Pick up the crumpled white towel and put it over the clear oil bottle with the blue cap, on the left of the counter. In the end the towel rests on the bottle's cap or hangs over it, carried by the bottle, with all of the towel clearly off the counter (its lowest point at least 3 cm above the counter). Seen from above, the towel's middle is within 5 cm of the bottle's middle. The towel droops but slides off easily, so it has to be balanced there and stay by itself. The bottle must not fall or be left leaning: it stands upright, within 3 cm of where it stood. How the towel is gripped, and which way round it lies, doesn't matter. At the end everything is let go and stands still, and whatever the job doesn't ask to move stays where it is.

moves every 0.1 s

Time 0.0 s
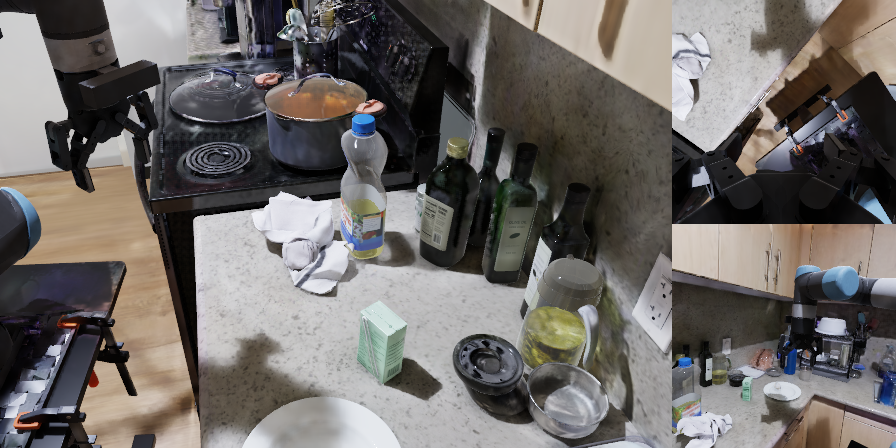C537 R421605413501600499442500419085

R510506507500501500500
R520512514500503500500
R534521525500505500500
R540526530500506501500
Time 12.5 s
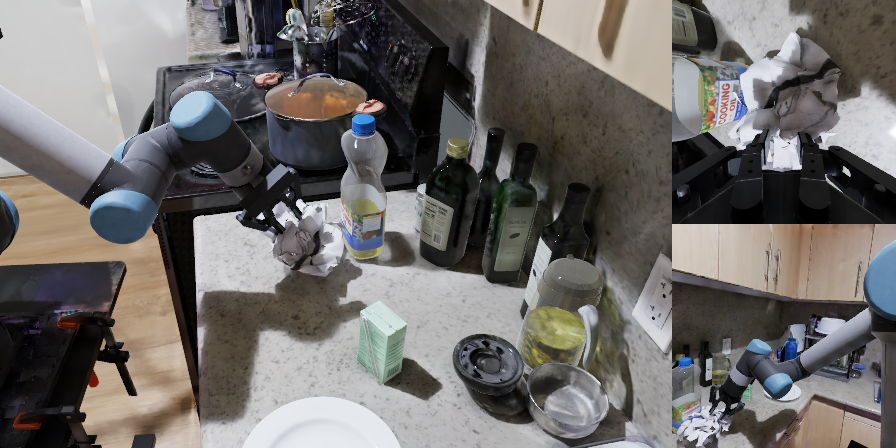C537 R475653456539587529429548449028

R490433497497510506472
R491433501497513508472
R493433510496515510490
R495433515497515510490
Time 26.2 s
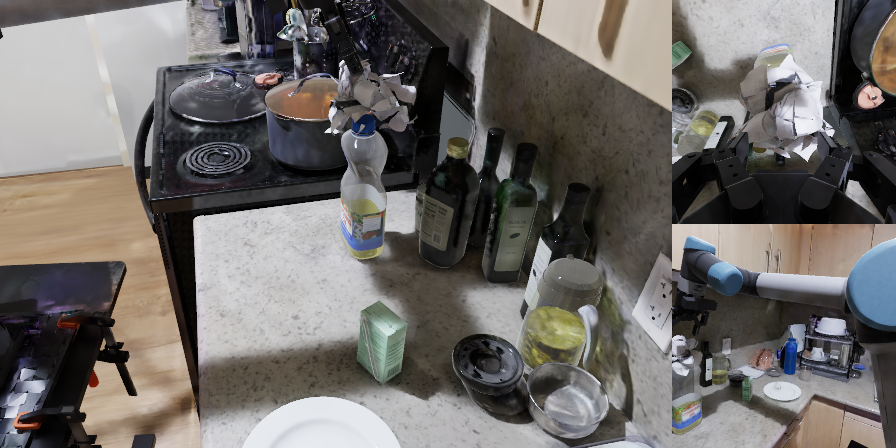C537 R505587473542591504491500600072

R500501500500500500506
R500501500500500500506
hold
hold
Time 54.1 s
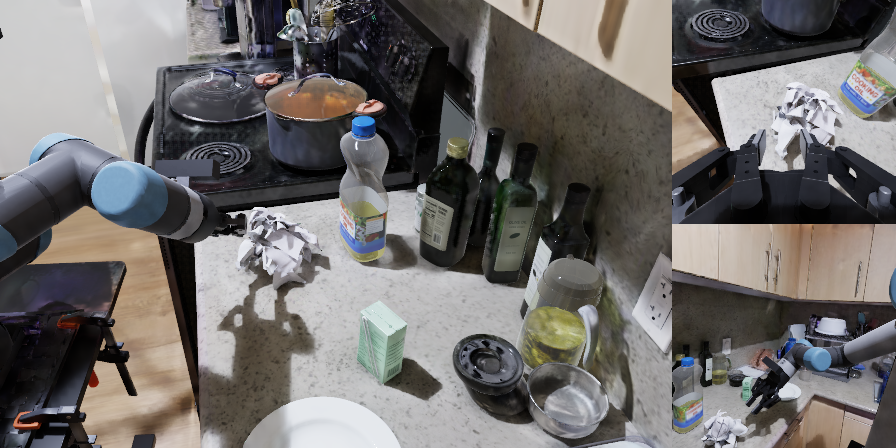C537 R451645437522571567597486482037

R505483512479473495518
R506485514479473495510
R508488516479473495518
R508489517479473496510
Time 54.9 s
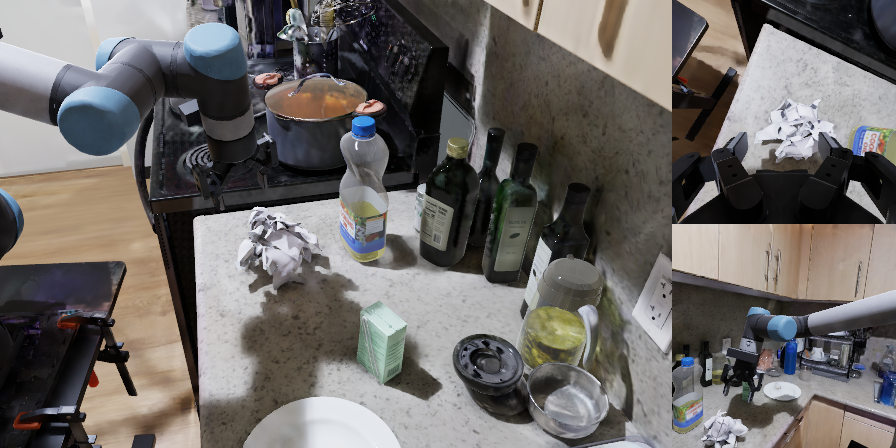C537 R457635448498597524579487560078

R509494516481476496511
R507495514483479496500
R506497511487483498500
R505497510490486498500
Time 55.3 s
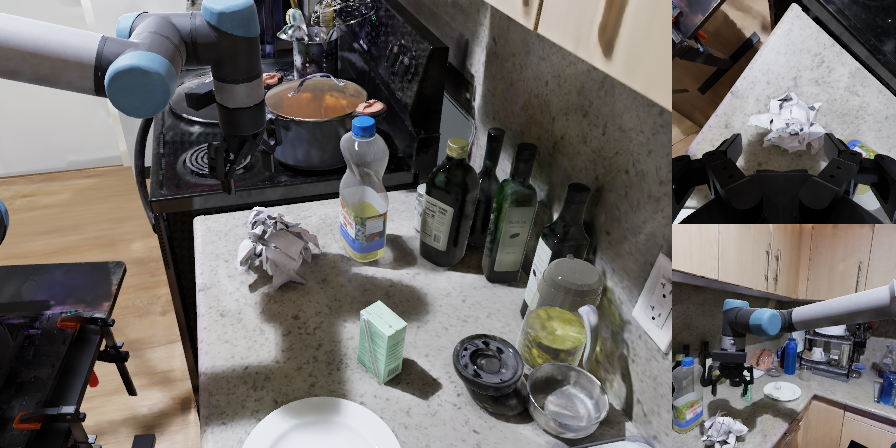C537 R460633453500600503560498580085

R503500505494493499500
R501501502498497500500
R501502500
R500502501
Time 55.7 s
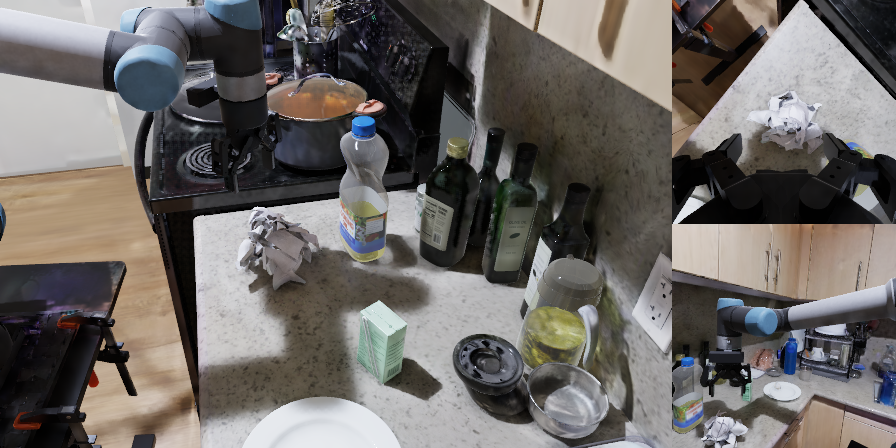C537 R460632454500600500557500582085

R500502500
R500502500
hold
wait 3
R503514502
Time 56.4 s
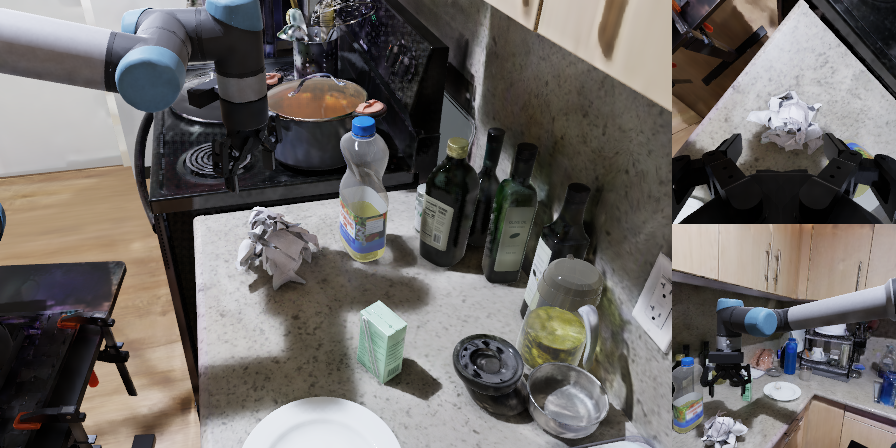C537 R460633454500600500557500582085

R505526503
R506536504
R506536504
R504524503
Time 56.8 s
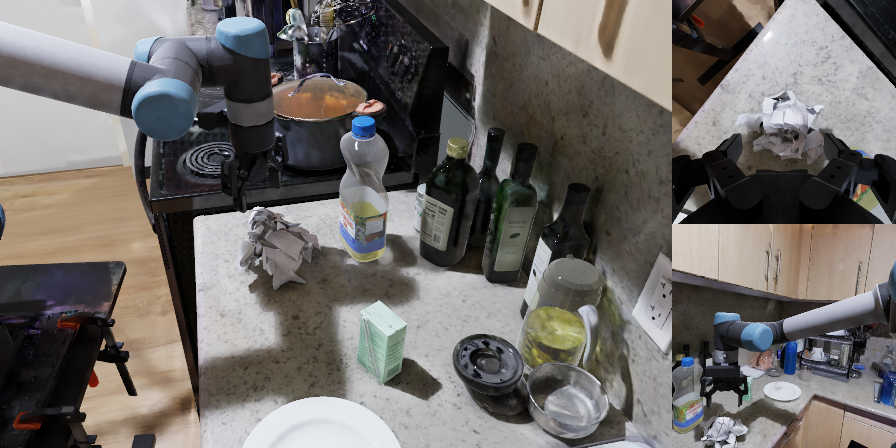C537 R463644455500600500557500582085

R501511502
hold
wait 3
R499507497506500495500
R498513494512500491500
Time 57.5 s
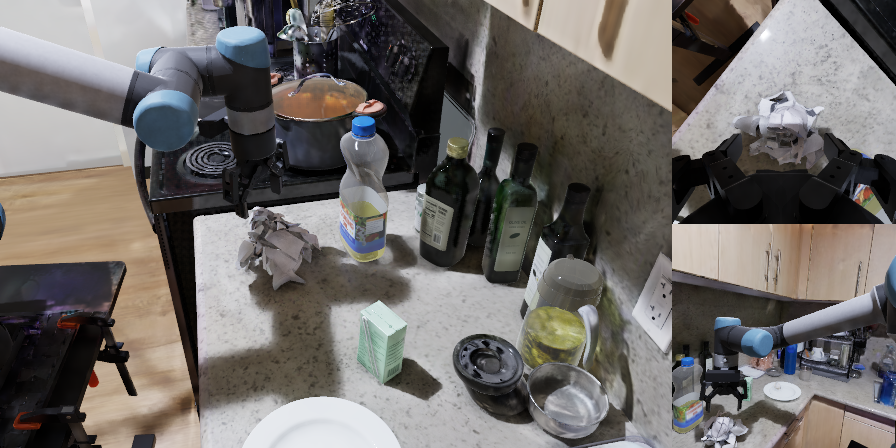C537 R463647455503600504557495582085

R498518491517500488500
R498517492517500488500
R500518496511500492500
R502519500504500496500
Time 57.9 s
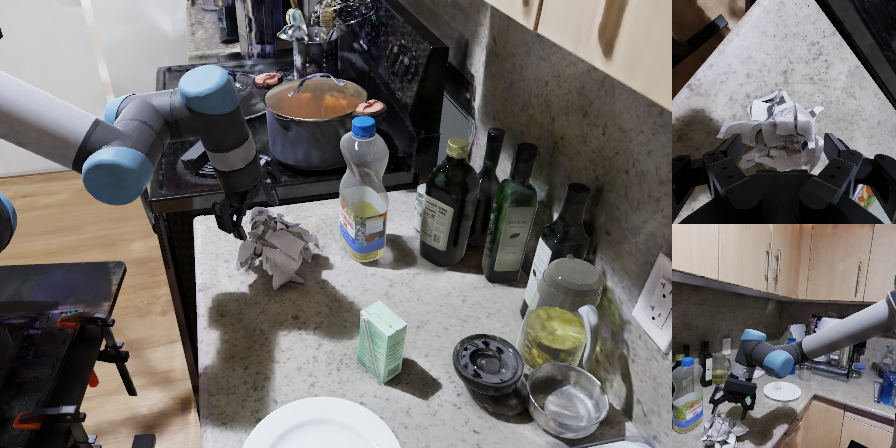C537 R462654453515597521555474580085

R504517503
R503516503
R502513503
R502512502
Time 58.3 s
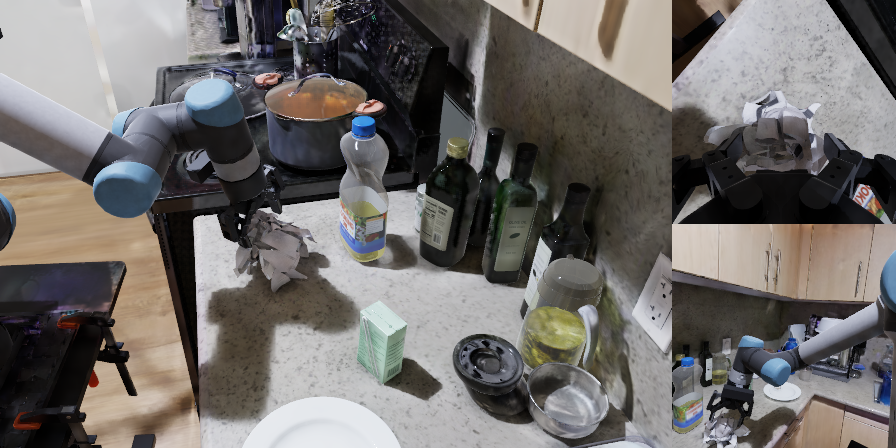C537 R463660454515597521554474580085

R501510501
R501509501
R500506501
R500503501
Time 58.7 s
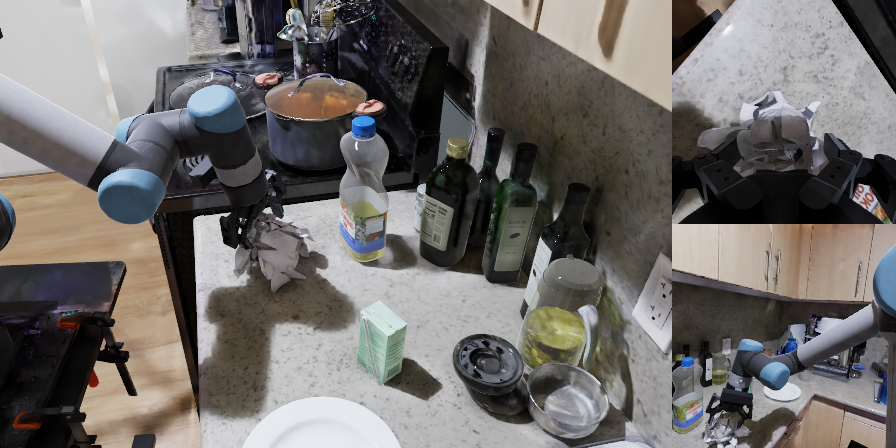C537 R464662455515597521554474580085

hold
hold
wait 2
R499501500500500501492
R499500500500500501492
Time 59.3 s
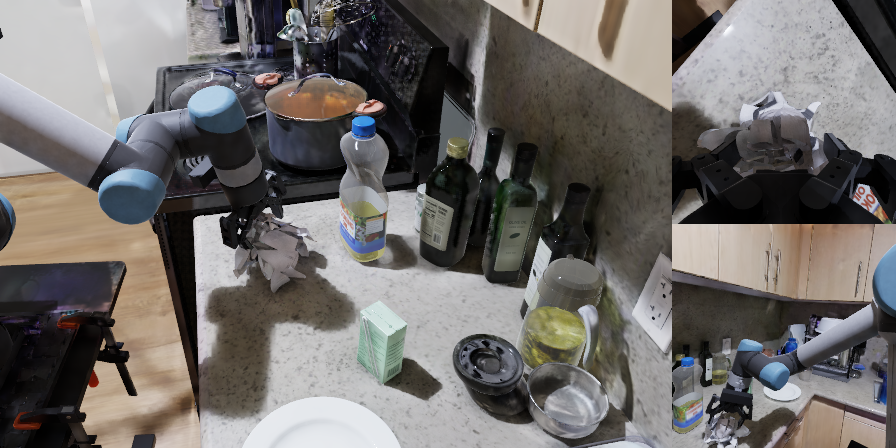C537 R463662455515597521555474580081

R500500500500500500484
R501499499500500500491
R501498499500500500482
R500498500500500500489
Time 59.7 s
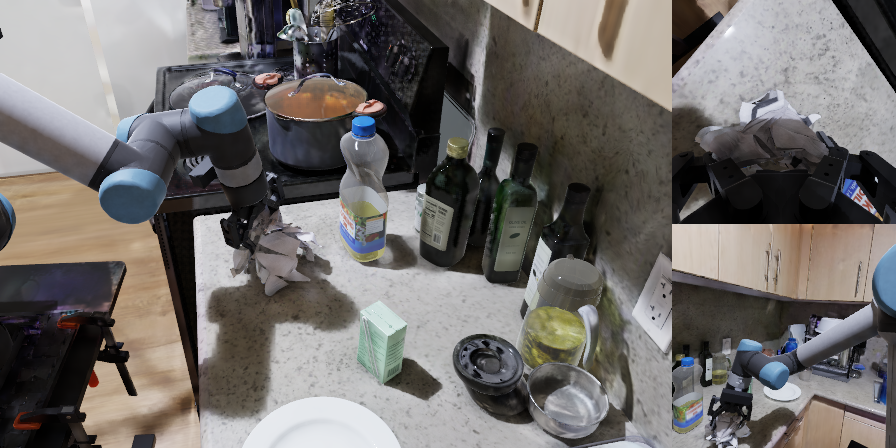C537 R463662455514597521555475580063

R500498500500500499478
R500498499500500499487
R500498499500500500460
R500499499500500500460
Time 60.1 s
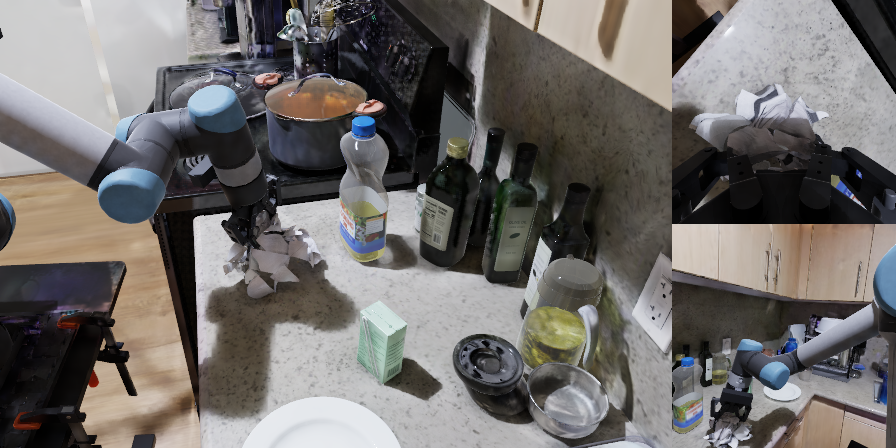C537 R463662455515597521554474580044

R500499499500500500460
R500500499500500500460
R500500499500500500460
R500499499500500500460
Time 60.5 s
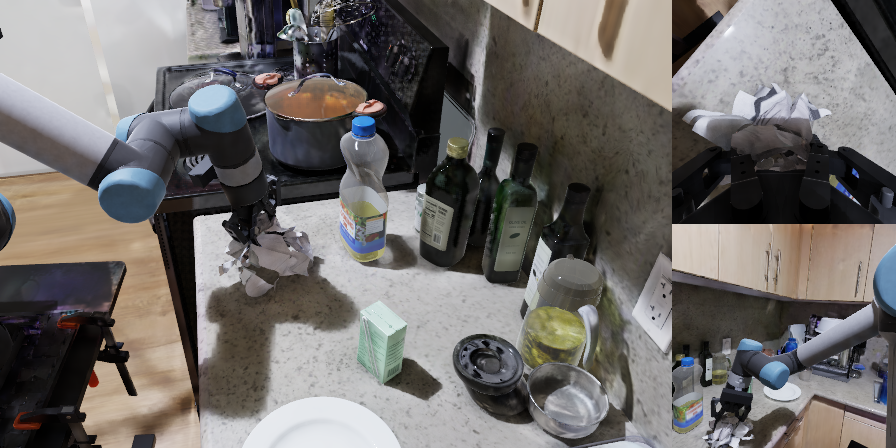C537 R463662455515597521554474580040

R500499499500500500460
R500499500500500500460
hold
hold
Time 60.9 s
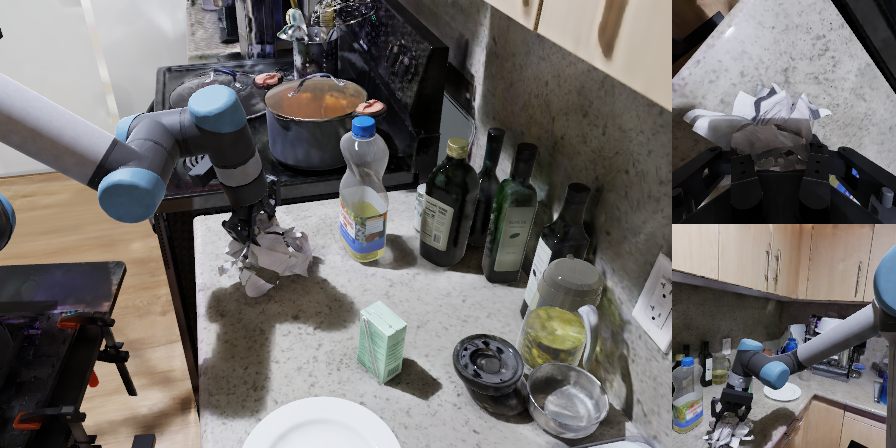C537 R463662455514597521554475580040

hold
hold
hold
hold
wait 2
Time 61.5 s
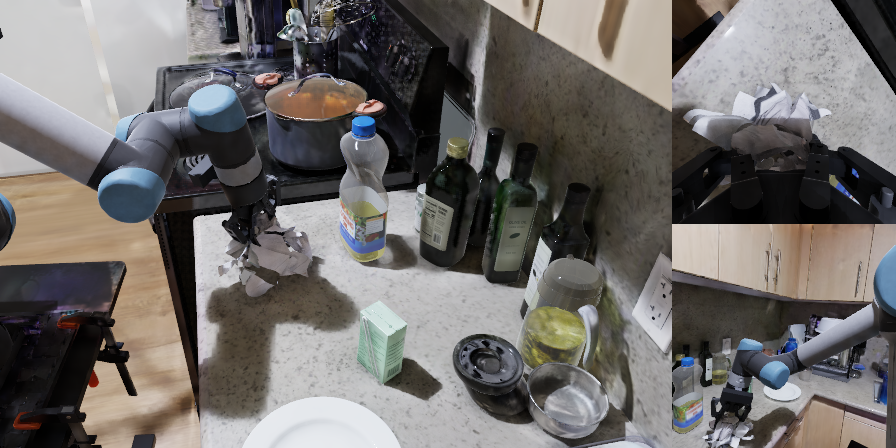C537 R463662455515597521554474580040

hold
hold
hold
hold
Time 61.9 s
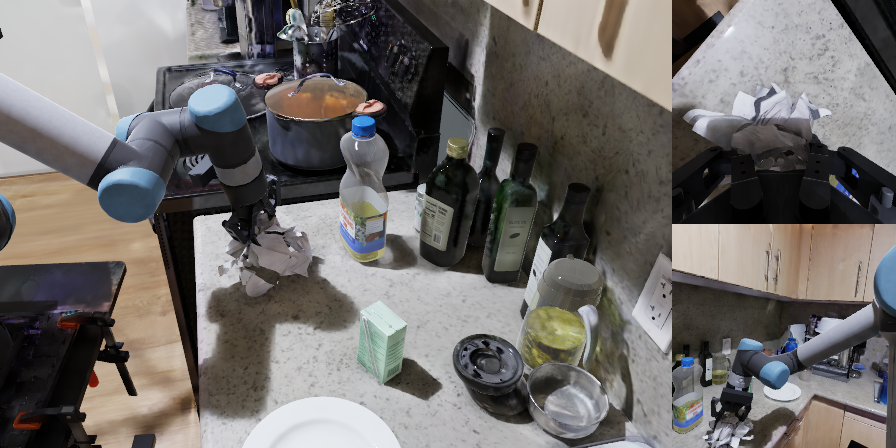C537 R463662455515597521554474580040

hold
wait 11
R500498500
R500496500
R500492500
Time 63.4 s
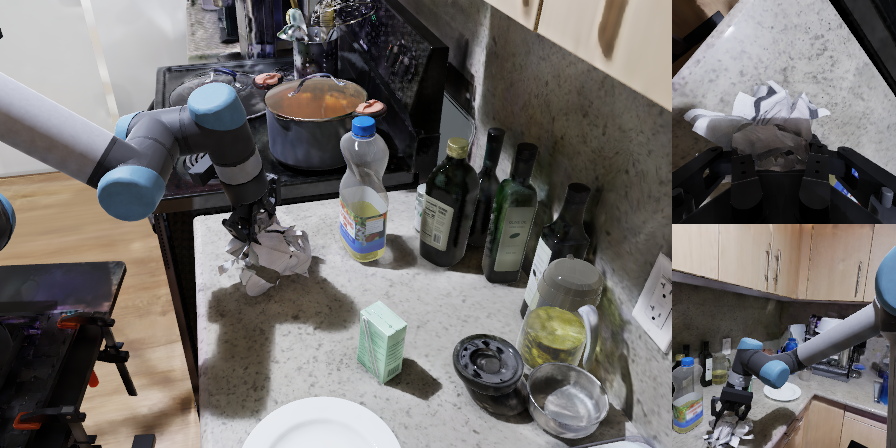C537 R463661455515597521554474580040

R500489500
R499484500
R499480500
R500474501500505501490
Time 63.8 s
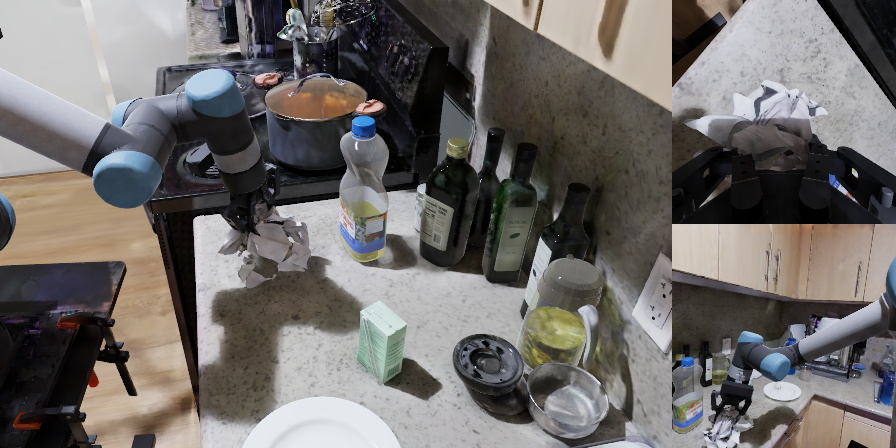C537 R463654455515597521555474580040

R501471502499509503490
R501460503498515504490
R500452504497517505490
R501446505497519505490
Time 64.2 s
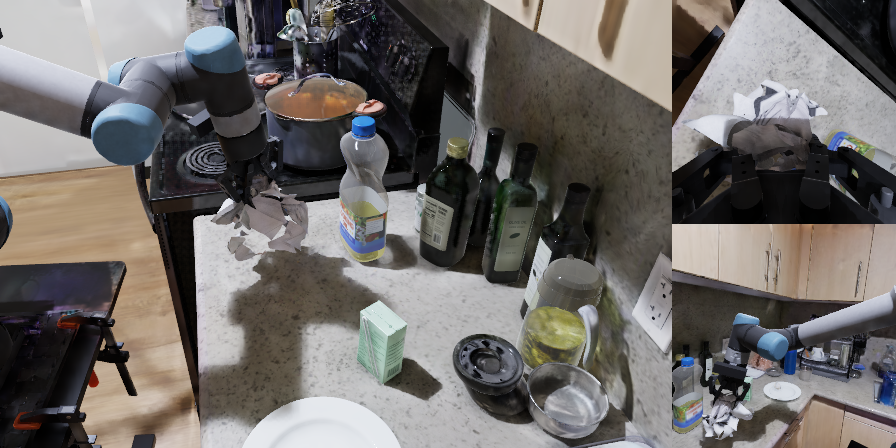C537 R464642456514598517567478571040

R502447505497519506490
R503447506497520506490
R503447507496520506490
R505447508496520505490
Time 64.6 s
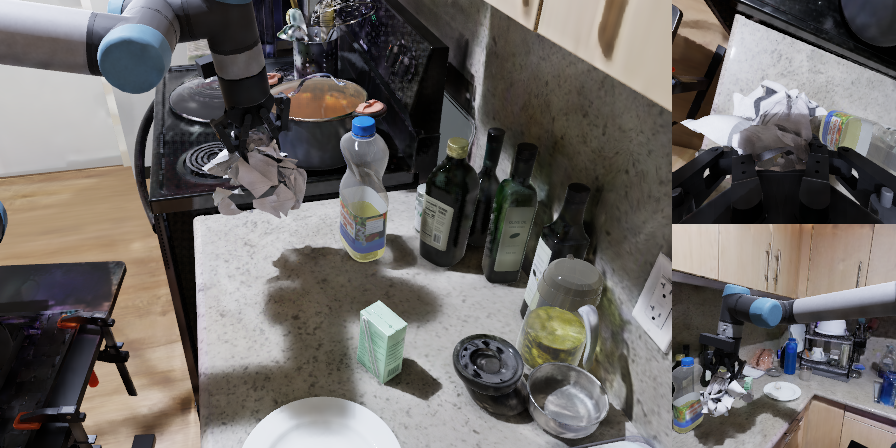C537 R465622458510599510584486553040

R506448509496519506490
R507449509497519506490
R508450510497519506490
R507456509497518505490
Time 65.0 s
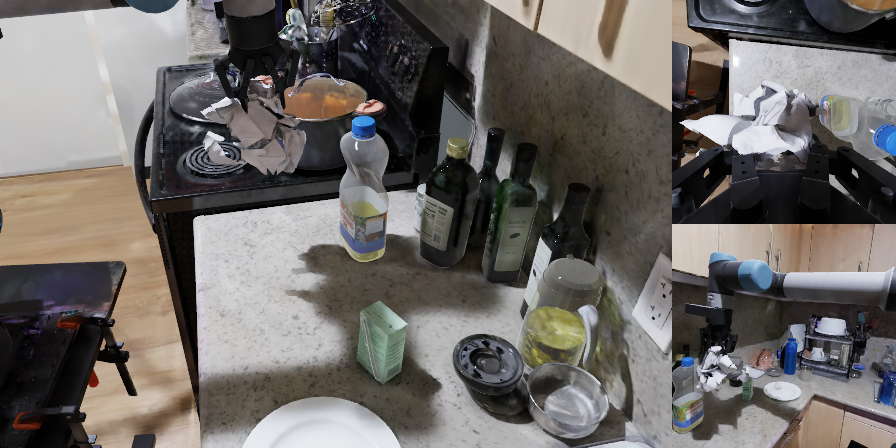C537 R467600461505600503596495528040

R507462508497516505490
R505472506498512504490
R505478505499509503490
R502490503499505502490
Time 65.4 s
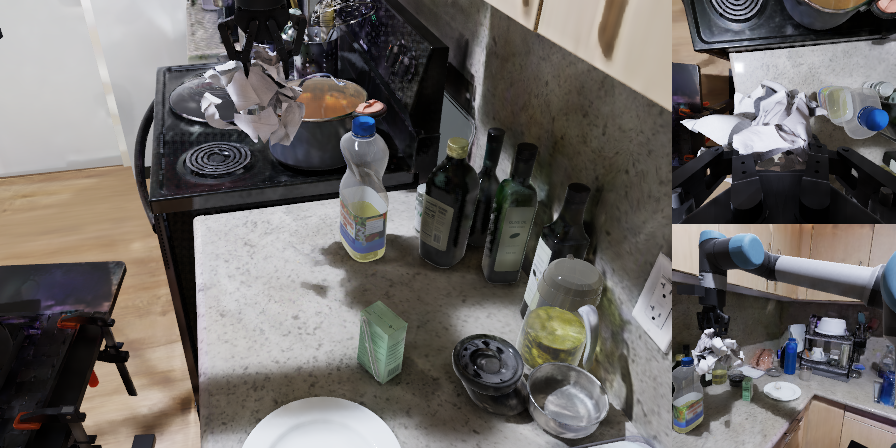C537 R469589464501600500599499514040

R501498501
R500504500
R501503500
R501503500
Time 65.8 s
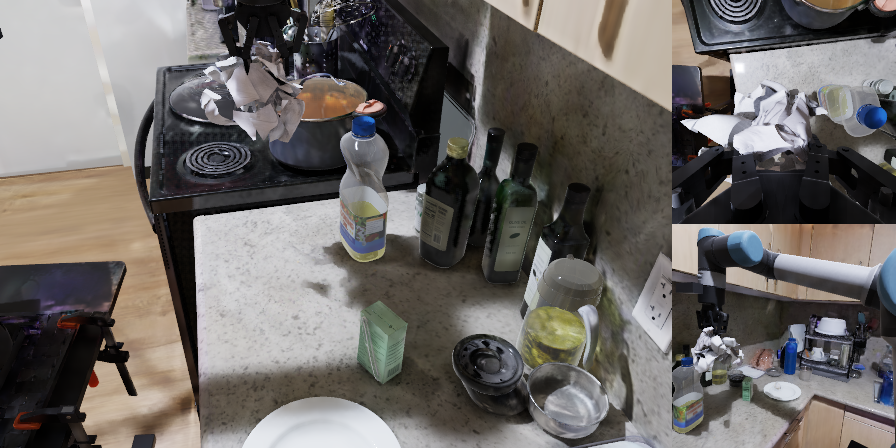C537 R469588464501600500599499513039

R500503500
R500502500
hold
hold
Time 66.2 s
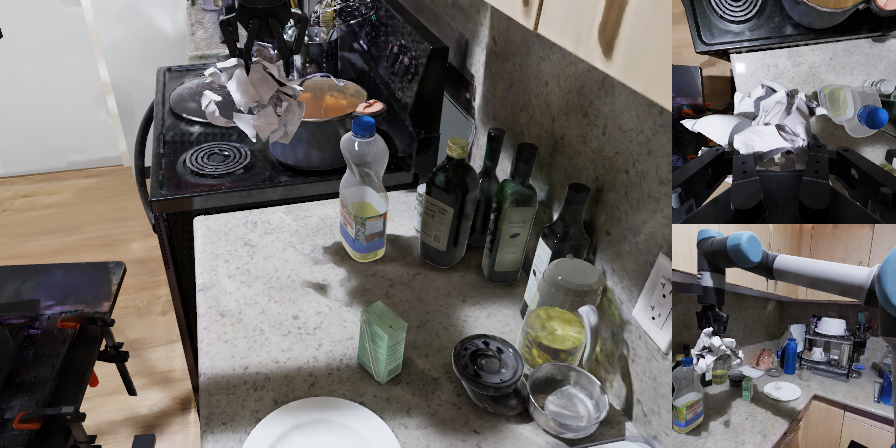C537 R469589464500600500599500513039

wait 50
R505497501499493498490
R510494501497486497490
R517490502495476494490
R520487503494471493490
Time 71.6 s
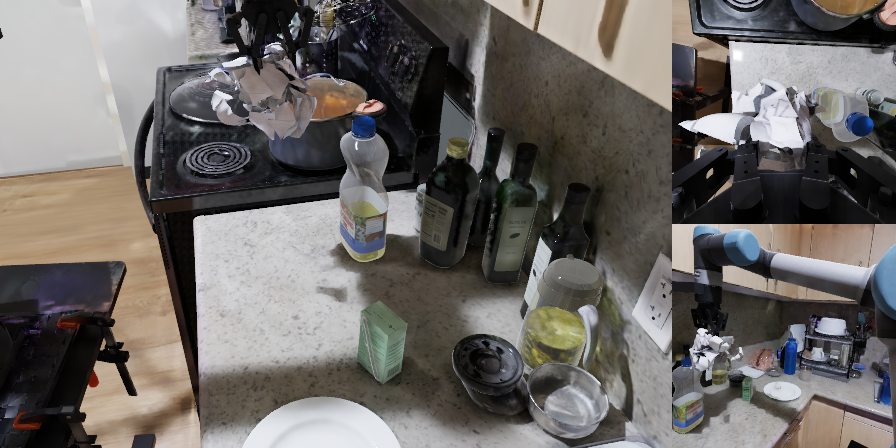C537 R473587464505600496595496532038

R522485504494467492490
R522484503494467492490
R523485503494468492490
R523485503494468491490
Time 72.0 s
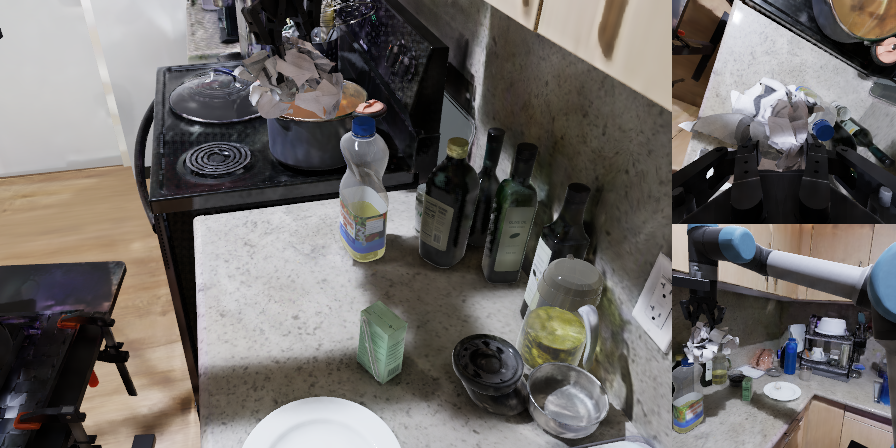C537 R481582465517598493573492568038

R523485504493468491490
R522484504493468491490
R522484504493468492490
R522484504494468492490
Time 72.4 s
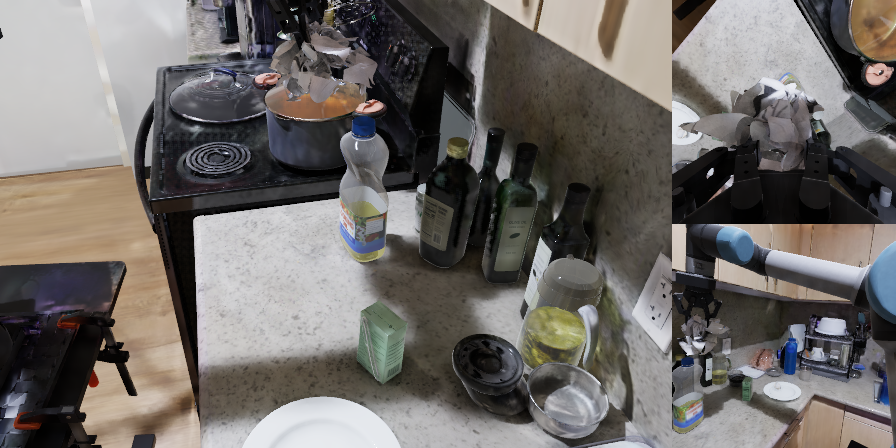C537 R488577467529596494544492590038

R523486504494468492490
R524486503494468492490
R526492502494470493490
R527496502495473493490
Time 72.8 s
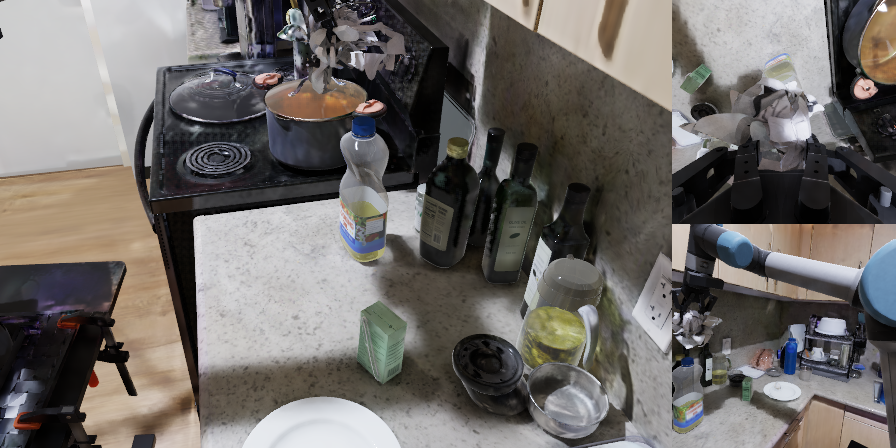C537 R498573469540592502500498600038

R522502501497484495490
R518504501499494498490
R509515499
R505522499
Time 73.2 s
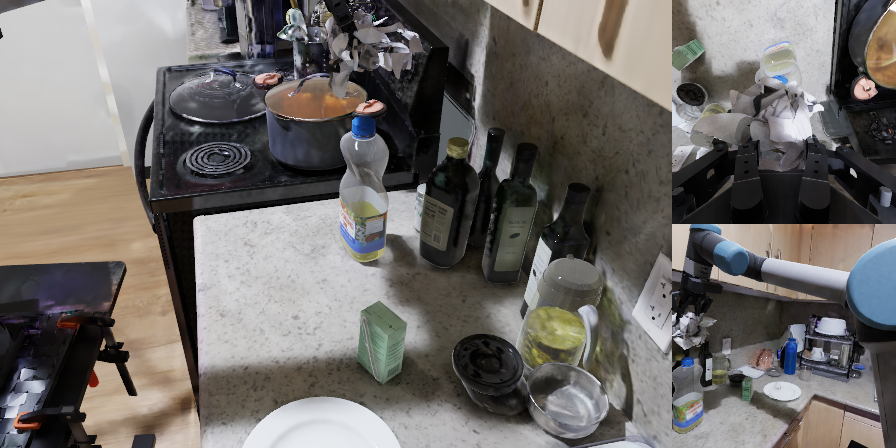C537 R503576470542591504490500600038

R501521498
R501511498
R500509498
R499512498
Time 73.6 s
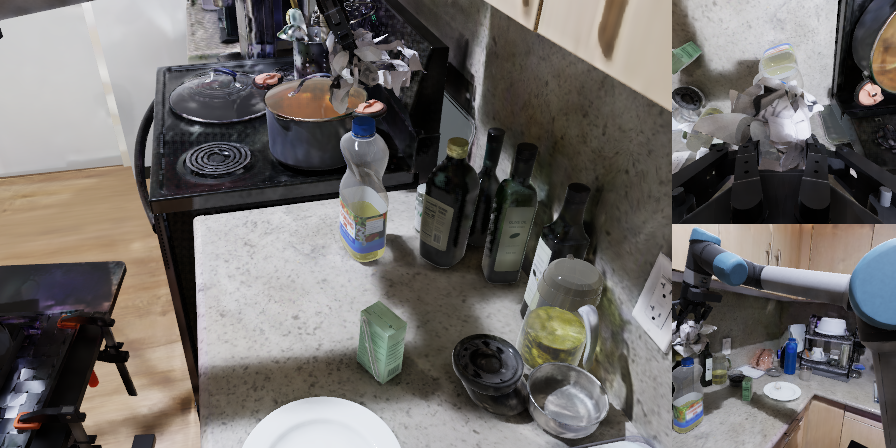C537 R503581470542591504490500600038

R500508498
R500502498
R500497498
R499498498
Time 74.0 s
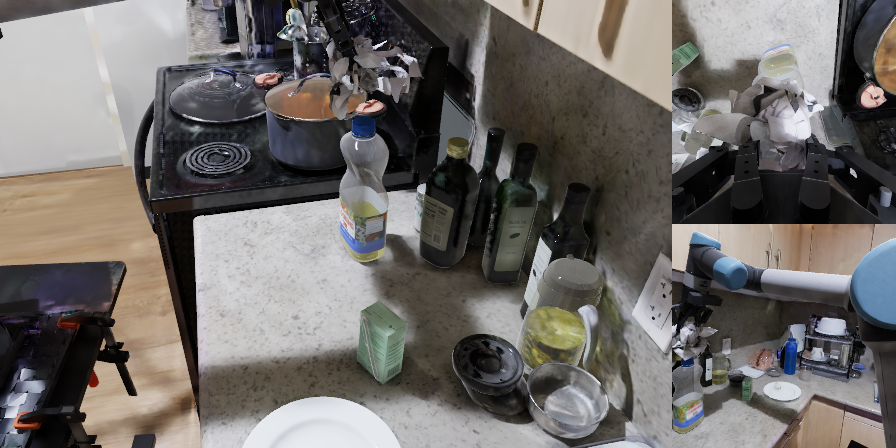C537 R503584470542591504490500600037

R500498498
R500498498
R500498499
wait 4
R500506501499500504490
R499512502499500509490
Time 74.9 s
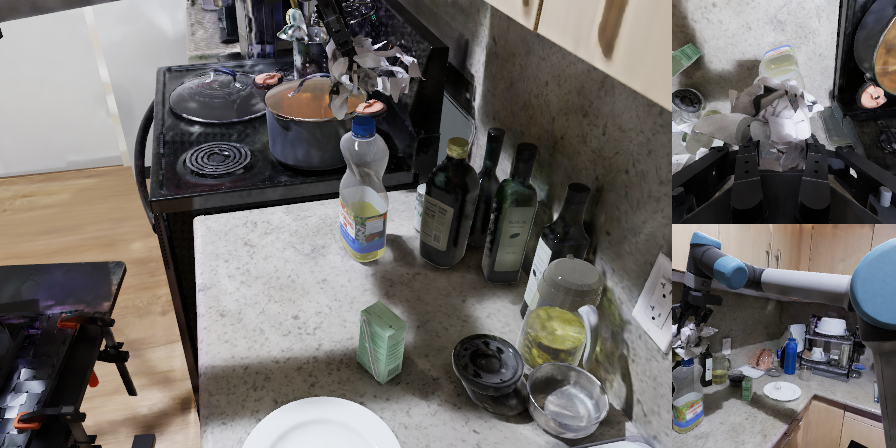C537 R503584469541591504491500600037

R500517503499500512490
R500518503499500512490
R501513502499500508490
R501507501500500504490
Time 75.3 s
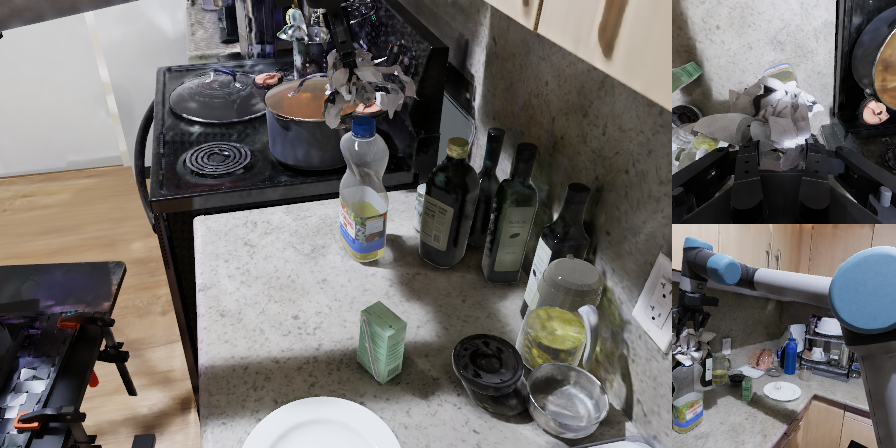C537 R503589470528596502491500600037

R501503501
R501503501
R500502500
R500502500
R500502500
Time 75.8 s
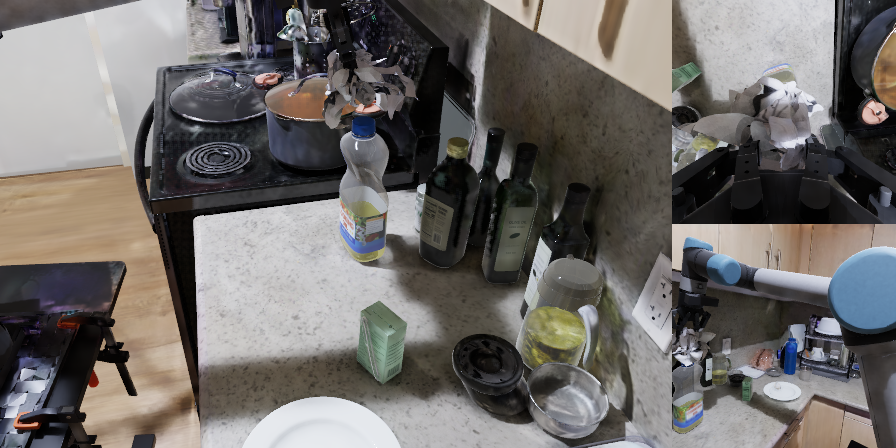C537 R503589470528596503491500600037

R500502501
hold
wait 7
R500501500
R500502500
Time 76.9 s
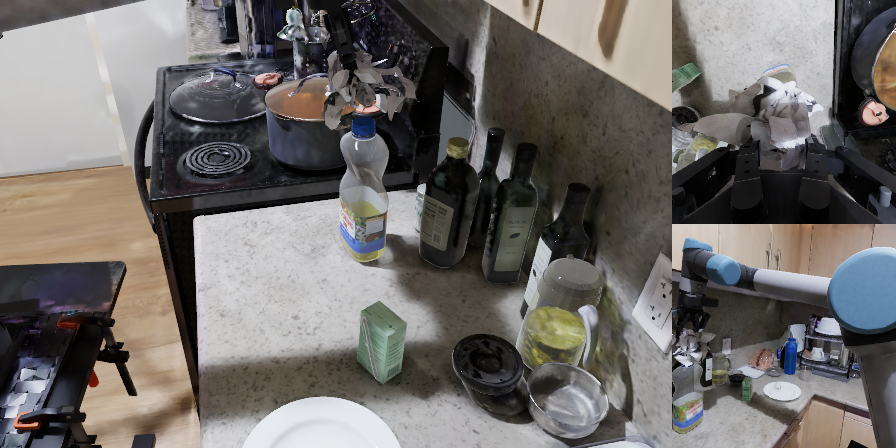C537 R503590470527596503491500600037

R500503500
R500503500
R500502500
R500501500
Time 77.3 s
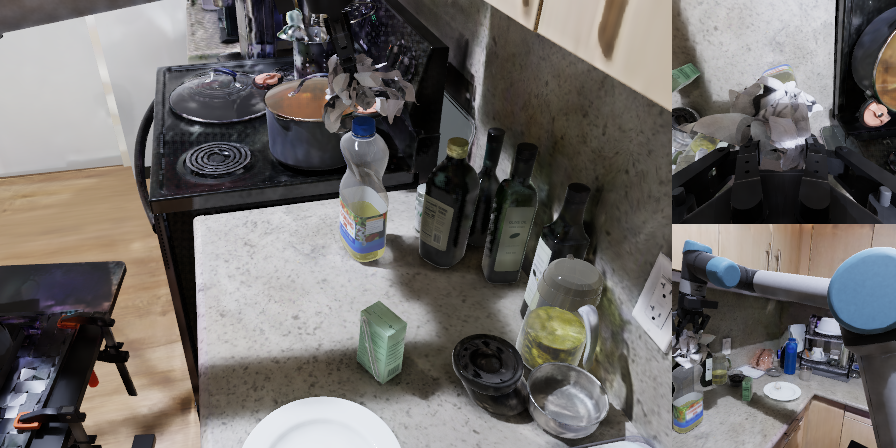C537 R503591470527596503491500600037

R500501500
R500502500
R500502500
R500501500
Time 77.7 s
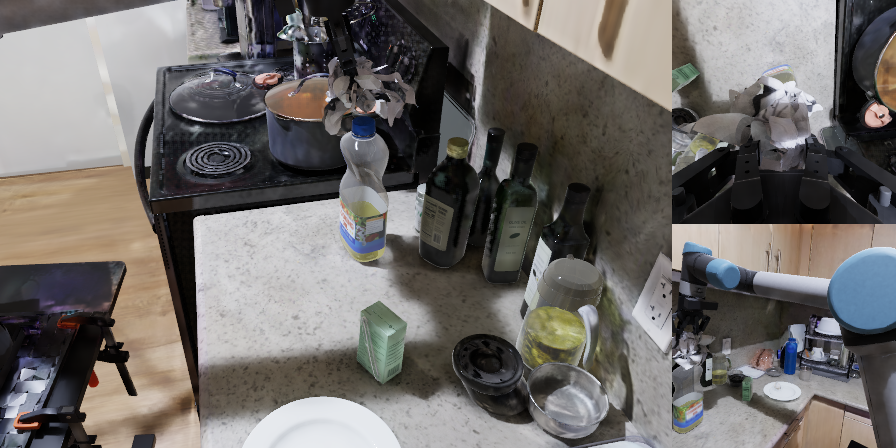C537 R503592470527596503491500600037

R500501500
R500501500
R499501500
R499501500
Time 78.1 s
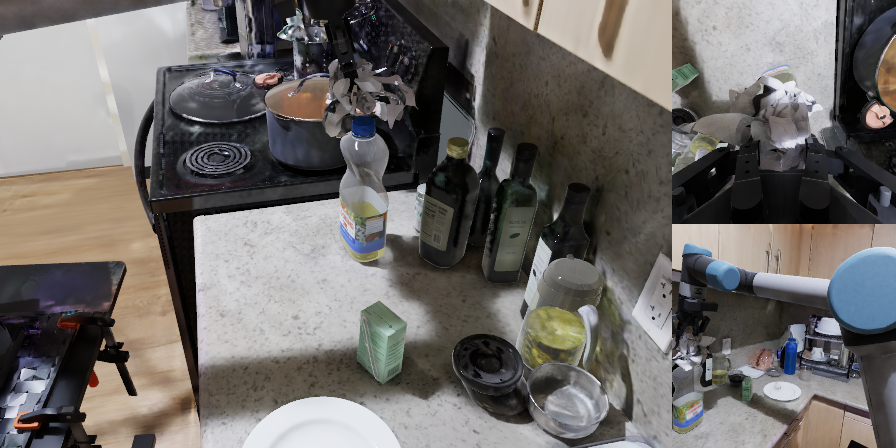C537 R503593470527596503491500600037

R499501499
R500500499
R500499499
R500499500
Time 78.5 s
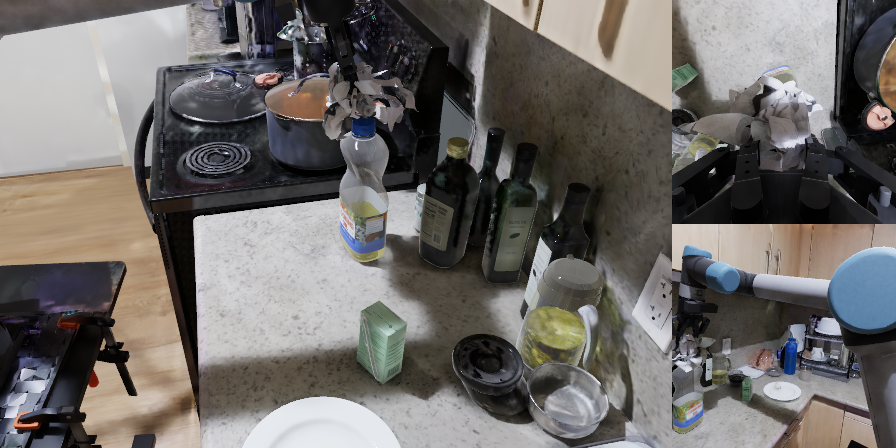C537 R503594470527596503491500600037

R499500499
R499500499
R499500499
R500499499
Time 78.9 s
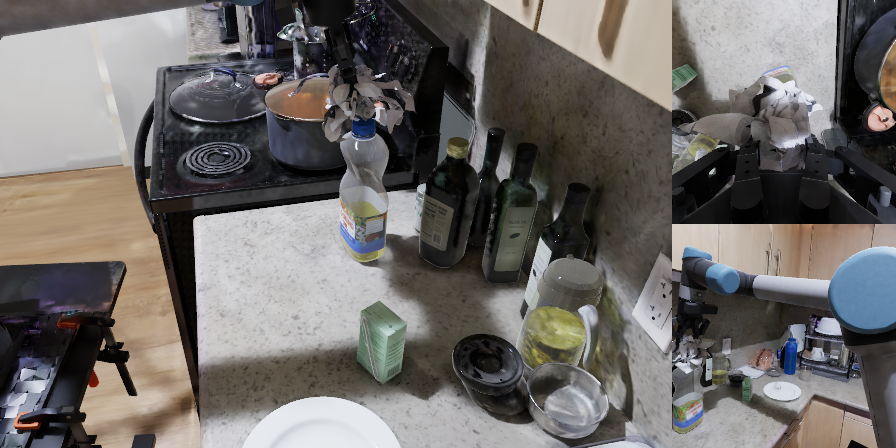C537 R503596470527596503491500600037

R500499499
R500499499
R499500499
R499500499
